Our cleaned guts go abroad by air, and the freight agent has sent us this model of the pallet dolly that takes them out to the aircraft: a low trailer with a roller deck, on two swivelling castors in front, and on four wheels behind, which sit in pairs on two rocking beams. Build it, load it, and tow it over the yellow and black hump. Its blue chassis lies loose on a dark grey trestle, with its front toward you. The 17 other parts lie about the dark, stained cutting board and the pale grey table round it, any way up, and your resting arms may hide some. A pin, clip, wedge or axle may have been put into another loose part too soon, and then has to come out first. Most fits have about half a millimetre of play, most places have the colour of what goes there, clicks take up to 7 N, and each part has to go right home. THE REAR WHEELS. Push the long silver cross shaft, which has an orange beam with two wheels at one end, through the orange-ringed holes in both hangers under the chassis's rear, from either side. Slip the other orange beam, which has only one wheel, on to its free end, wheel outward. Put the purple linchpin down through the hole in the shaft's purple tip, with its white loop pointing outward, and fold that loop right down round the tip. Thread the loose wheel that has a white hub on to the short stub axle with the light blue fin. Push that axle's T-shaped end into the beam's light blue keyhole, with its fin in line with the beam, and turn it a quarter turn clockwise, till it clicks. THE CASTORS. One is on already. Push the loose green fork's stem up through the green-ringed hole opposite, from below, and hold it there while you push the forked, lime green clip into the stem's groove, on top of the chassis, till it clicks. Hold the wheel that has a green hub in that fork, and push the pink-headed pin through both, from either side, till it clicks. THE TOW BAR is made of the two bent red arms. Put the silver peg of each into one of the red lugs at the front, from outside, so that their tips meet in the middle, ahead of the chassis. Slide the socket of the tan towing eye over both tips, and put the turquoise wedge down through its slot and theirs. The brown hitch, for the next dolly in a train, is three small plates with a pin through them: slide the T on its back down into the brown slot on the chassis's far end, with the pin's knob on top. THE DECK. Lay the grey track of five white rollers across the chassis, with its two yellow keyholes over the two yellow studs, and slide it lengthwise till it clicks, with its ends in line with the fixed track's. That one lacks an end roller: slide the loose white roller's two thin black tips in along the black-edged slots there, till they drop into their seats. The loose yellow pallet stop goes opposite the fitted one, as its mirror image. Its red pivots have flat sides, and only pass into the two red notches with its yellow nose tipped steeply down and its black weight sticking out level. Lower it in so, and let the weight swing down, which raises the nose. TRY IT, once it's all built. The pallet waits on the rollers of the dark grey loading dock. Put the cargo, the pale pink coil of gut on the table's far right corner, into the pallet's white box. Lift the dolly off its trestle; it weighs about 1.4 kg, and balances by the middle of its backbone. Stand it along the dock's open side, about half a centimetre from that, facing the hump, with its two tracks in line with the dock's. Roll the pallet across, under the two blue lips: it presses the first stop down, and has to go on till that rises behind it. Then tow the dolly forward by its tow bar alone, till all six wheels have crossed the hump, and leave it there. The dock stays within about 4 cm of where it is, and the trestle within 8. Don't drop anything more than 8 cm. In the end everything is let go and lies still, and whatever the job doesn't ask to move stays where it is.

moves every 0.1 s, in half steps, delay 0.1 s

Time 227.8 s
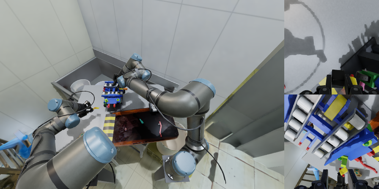C551 R448671409440578485561533428034 L399700373520585548545448573023

R567470561541482526500 L518398596565546558490
R542488543527490514500 L518412606562544555490
R528498531518492509500 L520426615560540552490
R508508514505498503500 L521462625549532542490
